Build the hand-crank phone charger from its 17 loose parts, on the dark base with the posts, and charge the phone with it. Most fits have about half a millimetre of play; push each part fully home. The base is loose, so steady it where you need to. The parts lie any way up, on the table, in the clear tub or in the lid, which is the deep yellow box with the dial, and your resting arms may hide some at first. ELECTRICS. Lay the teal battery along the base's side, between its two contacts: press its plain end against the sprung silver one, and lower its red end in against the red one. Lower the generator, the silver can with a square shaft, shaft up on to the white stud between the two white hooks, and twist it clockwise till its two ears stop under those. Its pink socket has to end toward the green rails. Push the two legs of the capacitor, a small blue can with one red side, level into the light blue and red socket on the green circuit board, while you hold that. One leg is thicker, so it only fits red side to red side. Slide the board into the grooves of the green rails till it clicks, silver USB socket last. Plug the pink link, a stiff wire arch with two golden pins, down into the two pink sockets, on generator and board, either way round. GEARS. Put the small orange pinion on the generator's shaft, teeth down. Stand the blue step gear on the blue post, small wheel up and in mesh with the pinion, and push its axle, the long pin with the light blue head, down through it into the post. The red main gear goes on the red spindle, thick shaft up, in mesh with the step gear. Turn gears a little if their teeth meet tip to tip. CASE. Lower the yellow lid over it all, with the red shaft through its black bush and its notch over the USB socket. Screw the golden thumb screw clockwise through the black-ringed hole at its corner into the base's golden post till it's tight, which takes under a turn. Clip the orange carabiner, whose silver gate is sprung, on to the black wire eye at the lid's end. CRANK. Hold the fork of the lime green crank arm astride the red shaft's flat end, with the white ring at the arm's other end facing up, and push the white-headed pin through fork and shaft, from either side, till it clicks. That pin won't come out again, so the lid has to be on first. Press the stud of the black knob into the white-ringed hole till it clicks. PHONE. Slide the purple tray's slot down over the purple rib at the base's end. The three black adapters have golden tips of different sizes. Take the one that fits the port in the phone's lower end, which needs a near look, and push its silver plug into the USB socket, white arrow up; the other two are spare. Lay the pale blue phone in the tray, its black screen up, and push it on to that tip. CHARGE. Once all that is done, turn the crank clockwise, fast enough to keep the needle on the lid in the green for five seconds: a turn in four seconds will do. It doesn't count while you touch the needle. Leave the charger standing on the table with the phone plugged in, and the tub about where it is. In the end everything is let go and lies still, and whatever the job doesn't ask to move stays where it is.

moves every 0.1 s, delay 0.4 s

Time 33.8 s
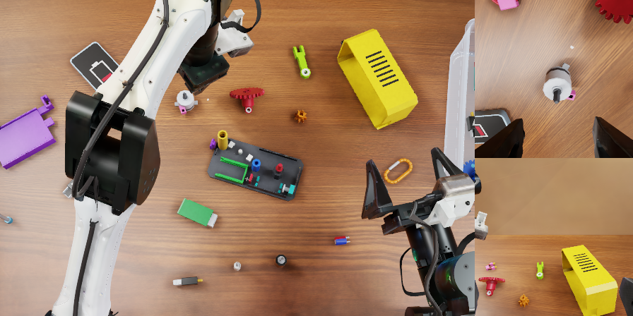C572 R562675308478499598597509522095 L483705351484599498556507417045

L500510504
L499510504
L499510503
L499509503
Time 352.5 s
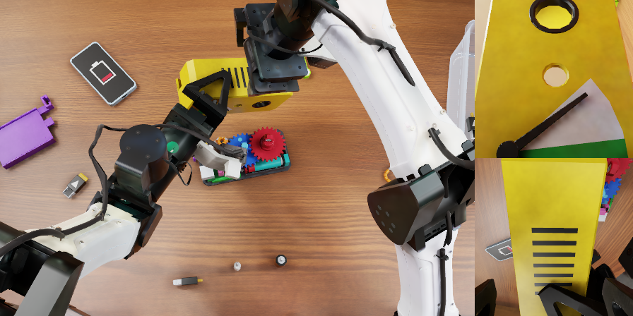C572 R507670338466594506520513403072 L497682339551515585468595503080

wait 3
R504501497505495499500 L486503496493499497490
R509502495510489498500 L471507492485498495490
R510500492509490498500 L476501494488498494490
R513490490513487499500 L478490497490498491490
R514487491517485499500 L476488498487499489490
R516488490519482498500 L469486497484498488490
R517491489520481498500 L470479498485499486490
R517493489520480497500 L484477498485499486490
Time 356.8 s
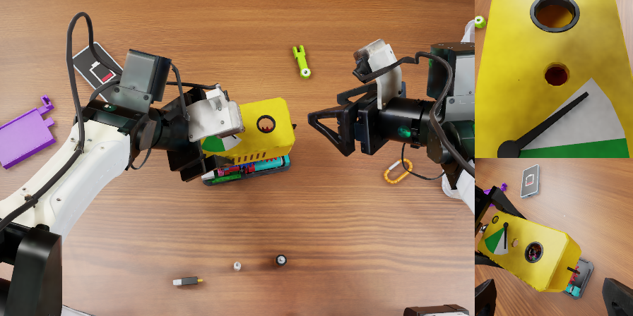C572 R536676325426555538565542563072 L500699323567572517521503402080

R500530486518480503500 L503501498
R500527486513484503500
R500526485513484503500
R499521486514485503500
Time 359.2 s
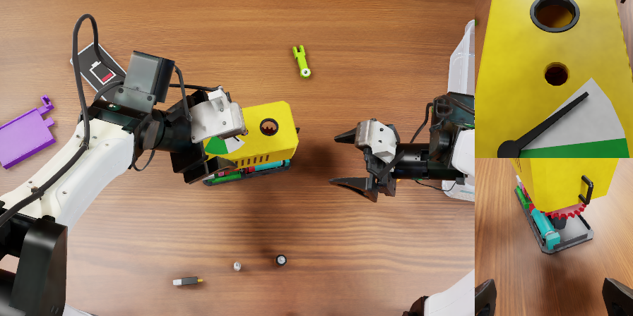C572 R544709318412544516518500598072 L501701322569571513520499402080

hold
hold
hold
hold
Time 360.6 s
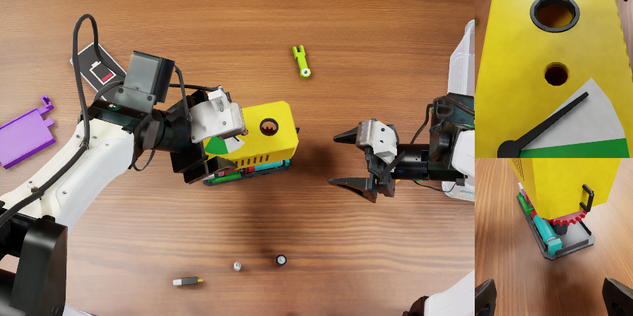C572 R543708317411542516518501598072 L501701322569571513521499402080

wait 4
L499503501
L499506503
L499509502499500499490
L499510502
L499510501
L499511501
L500511500
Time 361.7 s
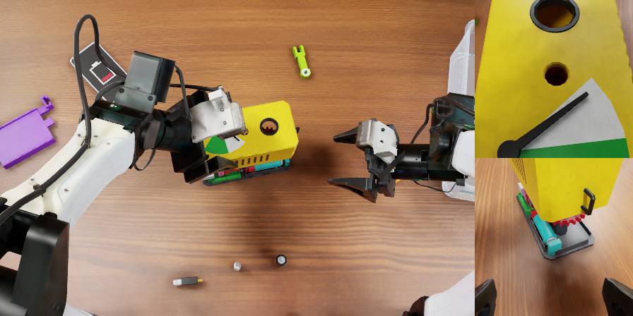C572 R543708317411542516518501598072 L501702323569571513521499402080

L501511499
L501507498
L501506498
L501506498
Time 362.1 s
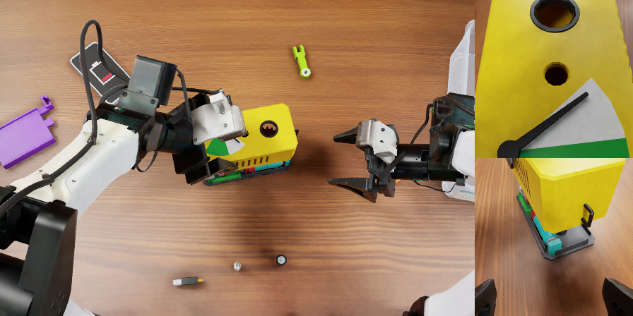C572 R543708317411542516518501598072 L501706323569571513521499402080

L501506498
L500507498
L500507498
L500506498
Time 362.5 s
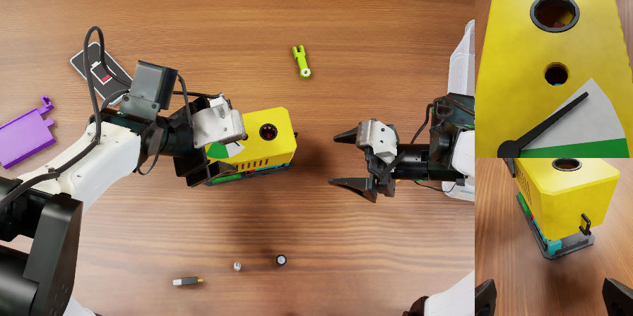C572 R543708317411542516518501598072 L501709323569571514521499402080

L500504498
hold
hold
hold
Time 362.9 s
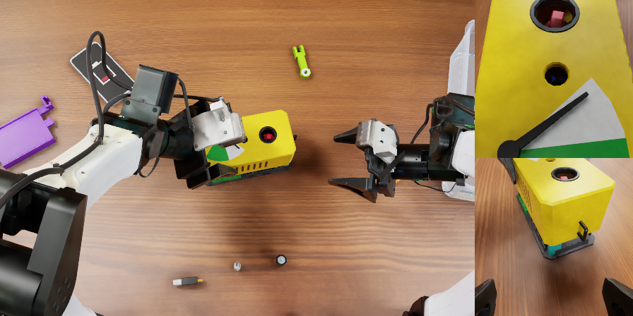C572 R543708317411542516518501598072 L501712323569571514521499402080

L502497502
L504493505501500499490
L504493506
L505493506
L503497503500500499490
L502499501
L501500500499500499490
L501500499
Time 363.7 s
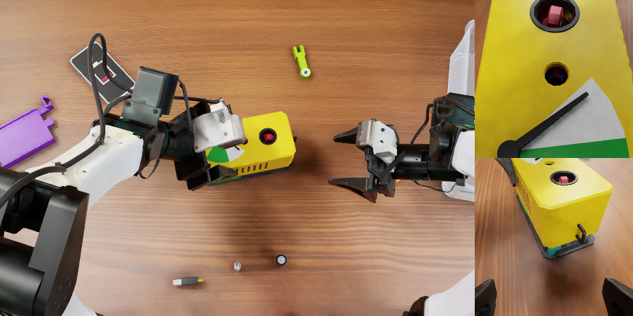C572 R543708317411542516518501598072 L501712323569571513521498402080

L501502499
L501502499
L501503499
L501502499
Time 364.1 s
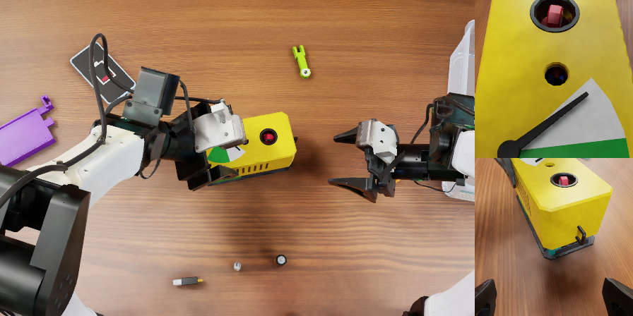C572 R543708317411542516518501598072 L502713323569571513520498402080

L501502500
L501502500
L501502500
L501502499
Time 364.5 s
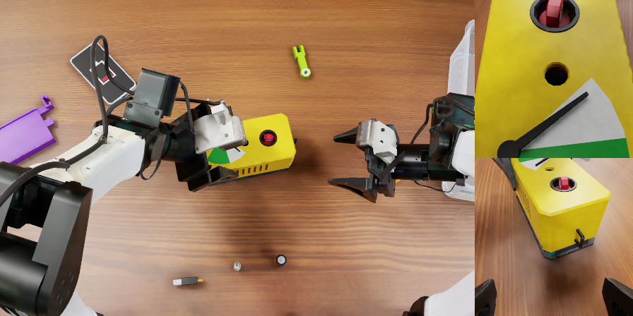C572 R543708317411542516518501598072 L502714323569572513521498402080

hold
hold
hold
hold
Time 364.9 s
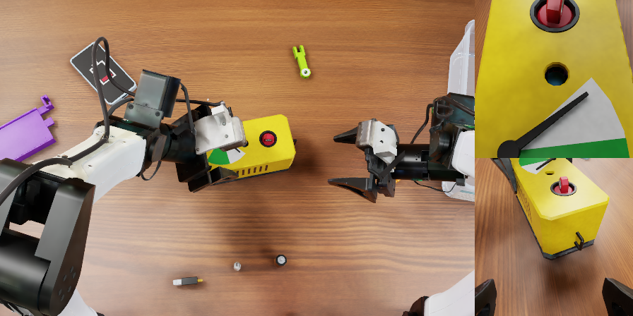C572 R543708317411542516518501598072 L502715323569572513521498402080

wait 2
L500500500
L500501500
L500503500
L499504500
L498505500
L497505501500499501490
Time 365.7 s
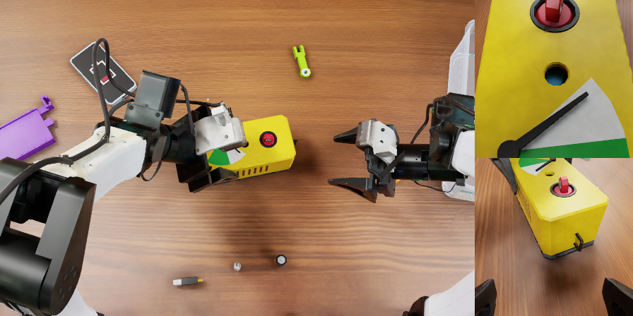C572 R543708317411542516518501598072 L502716323569571512521497402080

L497506501
L497506500
L496507499499499502490
L494508497498499503490
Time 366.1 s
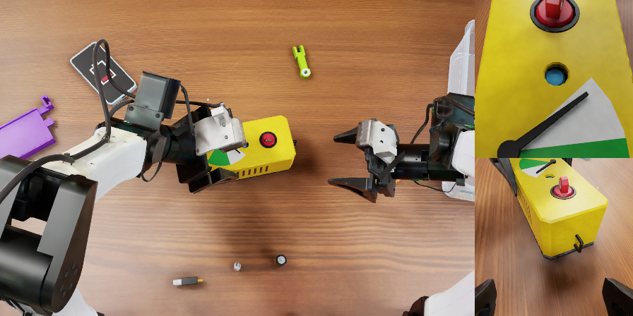C572 R543708317411542516518501598072 L502717323569571513521497402080

L493510496497499503490
L493512495496499504490
L492514493496499505490
L491516492495498505490
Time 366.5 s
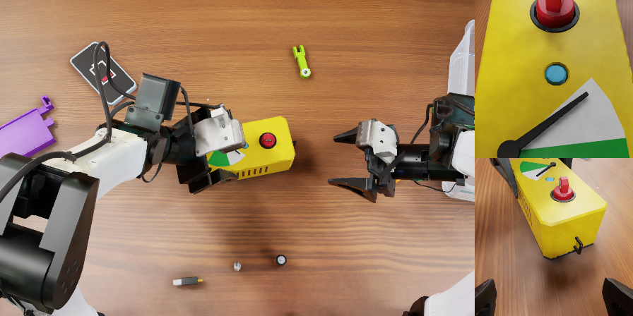C572 R543708317411542516518501598072 L502718323569571513521497402080

L491516492495498505490
L491516492495498505490
L491515492495498505490
L491516492495498505490
L491515492495498505490
L492515492495498505490
L493514493496499505490
L493514493496499505490
L497506497498499502490
L501499501500500499490
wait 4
L500500499499500500514
L500500499499500500513
L500500499500500500512
L501496503
L501494504
L501494504
L501494504
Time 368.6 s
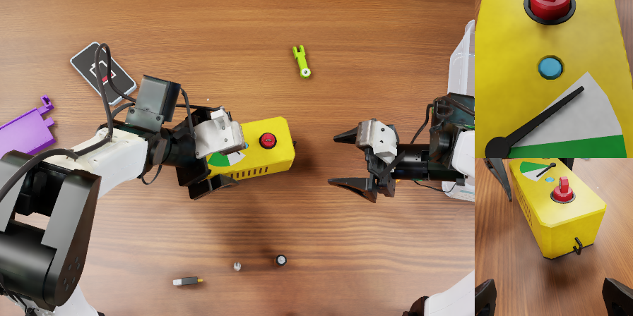C572 R543708317411542516518501598072 L501719321569572511521495402092

L500494504
L499477508504500499500
L497459511506500498500
L494454507505501499500
L492457503504501499500
L495473502503501499500
L498485505504501499500
